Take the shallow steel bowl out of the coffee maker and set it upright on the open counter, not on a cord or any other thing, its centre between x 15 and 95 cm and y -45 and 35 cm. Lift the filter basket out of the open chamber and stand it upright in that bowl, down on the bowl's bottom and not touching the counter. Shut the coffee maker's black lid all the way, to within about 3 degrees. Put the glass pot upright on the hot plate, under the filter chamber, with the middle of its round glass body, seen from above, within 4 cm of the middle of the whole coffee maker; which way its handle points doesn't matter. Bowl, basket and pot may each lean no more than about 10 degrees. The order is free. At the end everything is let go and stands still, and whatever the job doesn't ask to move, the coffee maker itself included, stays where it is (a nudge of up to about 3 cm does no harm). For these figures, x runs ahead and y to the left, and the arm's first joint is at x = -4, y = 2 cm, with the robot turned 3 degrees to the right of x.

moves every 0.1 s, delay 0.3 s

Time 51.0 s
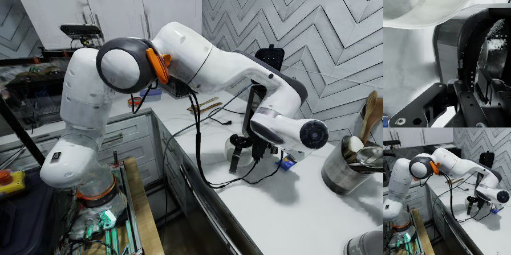C535 R582614396513564576511423563024e464521353

R498497499
hold
hold
hold
hold
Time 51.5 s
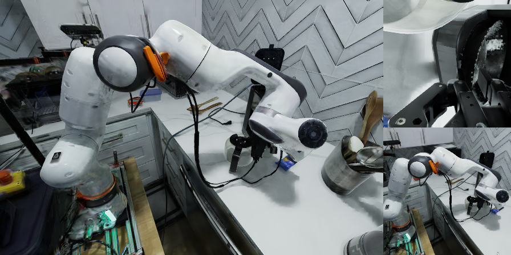C535 R581613395514564576511423563024e464520353

hold
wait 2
R501501500499500500476
R501501500499500500476
R501501500499500500479
R501501500500500500490
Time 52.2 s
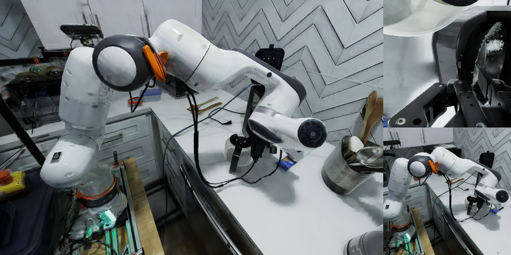C535 R581613395514564576511423563022e463520353

R501500500500499500495
R501500500500499500495
R501500500500499500495
hold
hold
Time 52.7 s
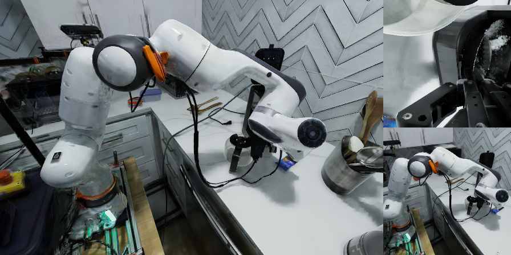C535 R581613395514564576511423563005e463520353

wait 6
R501499496
R501497493
R501492482
R502487473
R502481463
R502478458
R500481468
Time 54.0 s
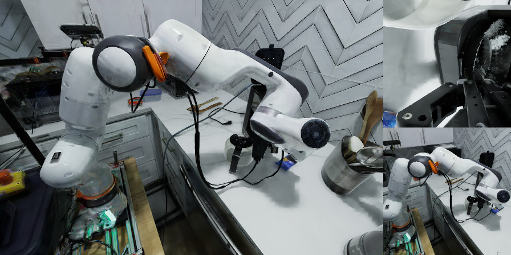C535 R581612393513564576510423563005e464520352

R499481467499501501495
R498482466498501501495
R497483471498502501495
R495485466497502502495
R493488462497502502495
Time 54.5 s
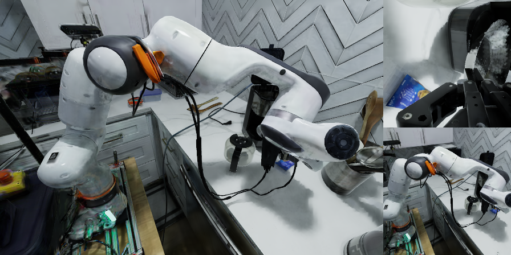C535 R583607379513565575510424564005e464520348

R492490464497502502495
R491494461498502502495
R489498459498502502495
R488499462
R487503461
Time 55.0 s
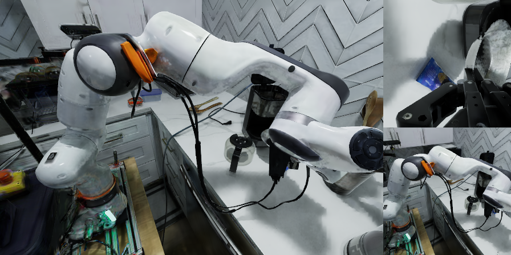C535 R582605364513568572510427567005e463519344

R485506461
R485509462500499500495
R484513461
R484515460
R485515462
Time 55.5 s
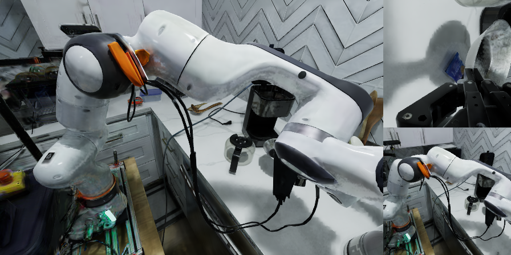C535 R579606349513570571513428568005e463519340

R484514461500499500495
R484514461
R486512463500498500495
R488513464
R490513466
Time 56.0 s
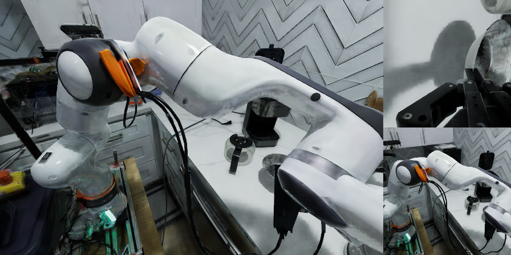C535 R573611333512570571512428569005e464521335

R493512472
R495512477
R496511482
R497510485500498499495
R498507488
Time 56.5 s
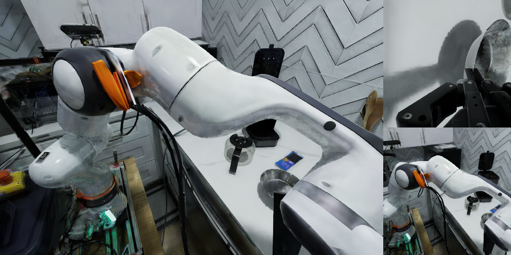C535 R568617320511570571512428569005e466524330

R499507491
R500506493
R500507494
R499507495
R500505496
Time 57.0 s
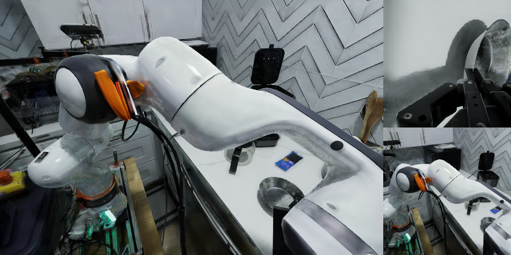C535 R567621315511570571511428569005e467526328

R500504497
R501503498
R502502498
R502500498
R502500498
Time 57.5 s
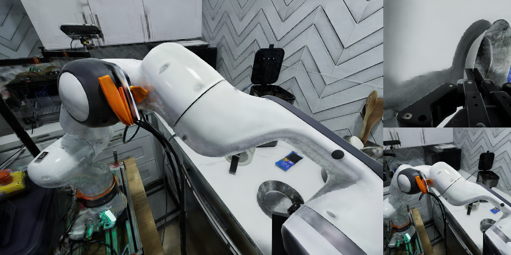C535 R566624314510570571511428569005e468527327

R502500498
R502500498
hold
hold
hold
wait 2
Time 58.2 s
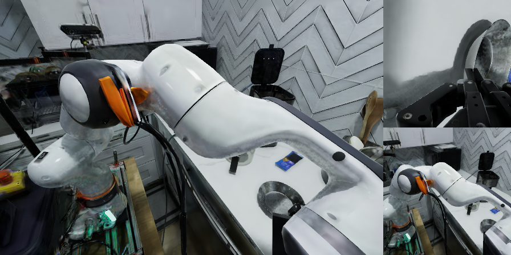C535 R566624313510570571510428569005e469528327

hold
R501500501501501500515
R501500501501501500515
R501500501501501500514
hold
R501498501
R501498501
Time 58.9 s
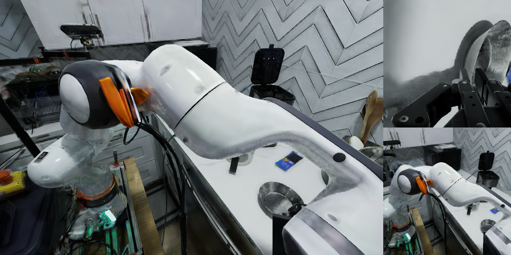C535 R566624313510570571510428569018e469528327

hold
hold
hold
hold
hold
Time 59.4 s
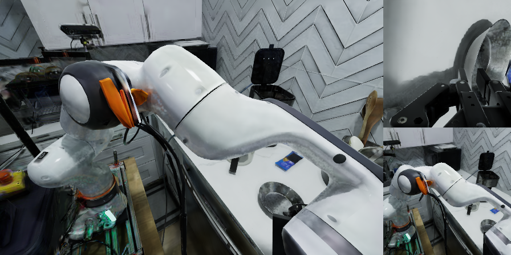C535 R567624313511569571510428568020e469528326

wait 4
R499496497
R498492493
R497482488499499500500
R495473485
R495464496497497499500
R495459507495495499500
R495455527492492498508
R497453543490490497508
R497453555488489497510
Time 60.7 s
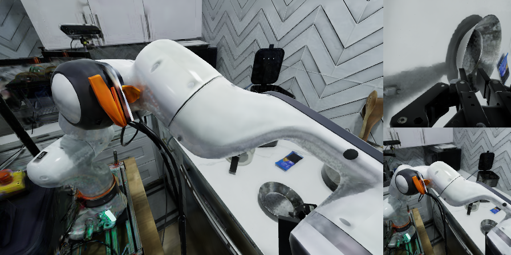C535 R568615310513569571507428569020e466525327

R496455559488490496500
R495457559487491495508
R493459557488491495500
R493461555487491495507
R494462554487491494500
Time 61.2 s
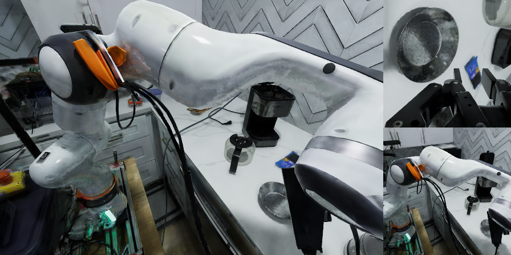C535 R571597327508575566493434575033e460518333

R496465555486490493506
R497466555486490493500
R498472550487490493500
R500477543488491494500
R502480537488492494500
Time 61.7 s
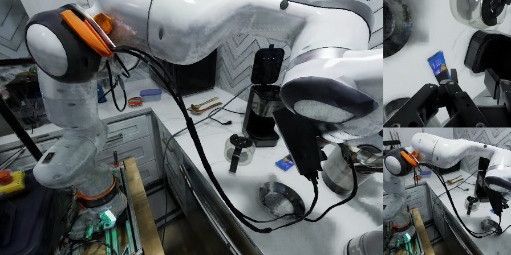C535 R572578352506583556475447581042e451511342

R503489521491495496500
R505489522490495495500
R506489524490494495500
R507485532488492494500
R506488525490494495500
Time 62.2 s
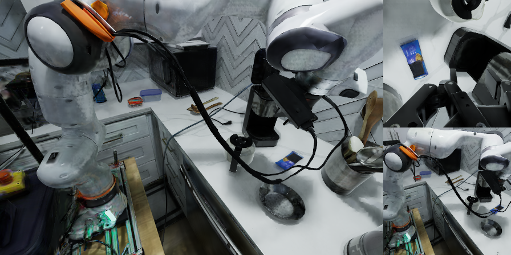C535 R572570368507587549463457582042e447508347

R507488527490494494500
R509488528489493494500
R510487533488492493500
R509491526490494494500
R512491528490494494500
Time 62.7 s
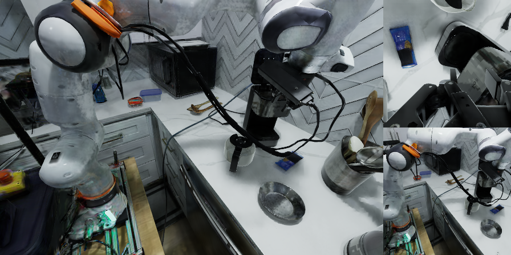C535 R573564379508591541452467582042e447508350

R514492530489493493500
R516491534488491493500
R514494528490493494500
R514494527490494494500
R514495522490495495500
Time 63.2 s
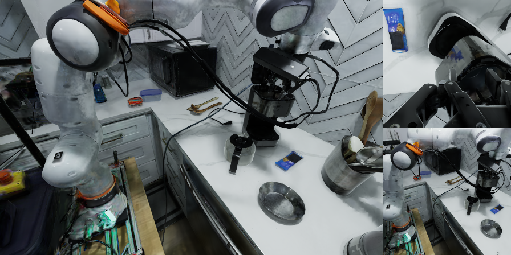C535 R573558392511594533442479578042e447509353

R514495521491495495500
R512495520491495496500
R510497516492496496500
R509498513493497497500
R507500507494498498500
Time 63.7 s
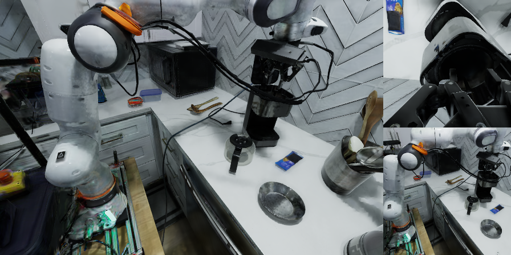C535 R576555403515595526434490574042e450511357

R506500505495499499500
R506501505495499499500
R505500506494498499500
R505500508494498499500
R505500509494498499500
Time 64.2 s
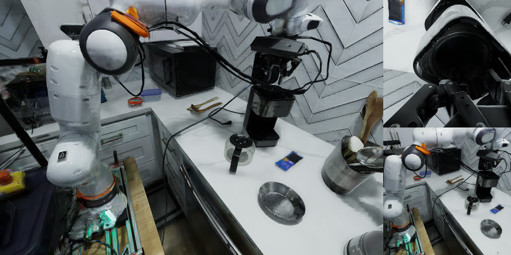C535 R578553407517596524431495572042e452513360

R505501506495499499500
R505502503495499499500
R504503500496500499500
R503503499496500500500
R503503499496500500500
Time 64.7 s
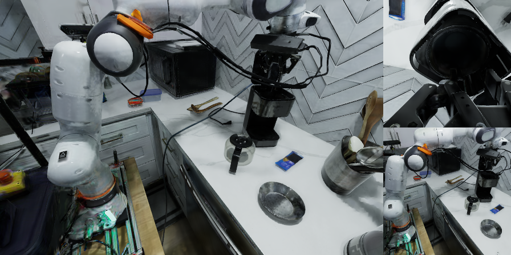C535 R578552410518596522429497570042e454514361

R503503499496500500500
R503503500
R502503501
hold
hold
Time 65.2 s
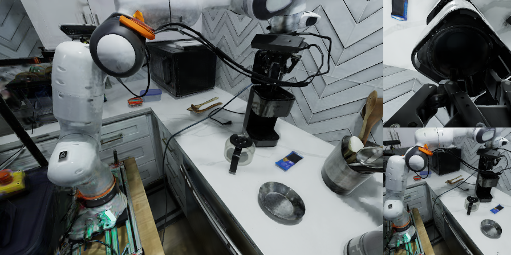C535 R579552410518596520429499570042e455515362

R500499498
R499499498
hold
hold
hold
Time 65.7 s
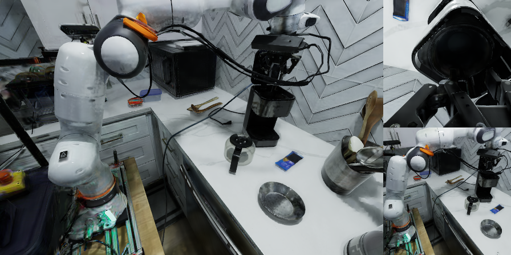C535 R579553410518597518429500570042e456516362

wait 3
R500504501
R501509502
R503521505
R506533508
R509542510
R510545510
R508538509
R506532507501501498500
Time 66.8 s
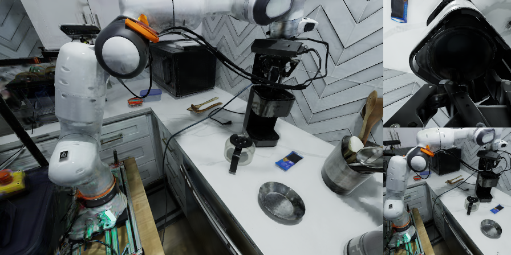C535 R580558411517597518429500570042e456516363

R504525505
R503521504
R501517503
R501515503
R500513503
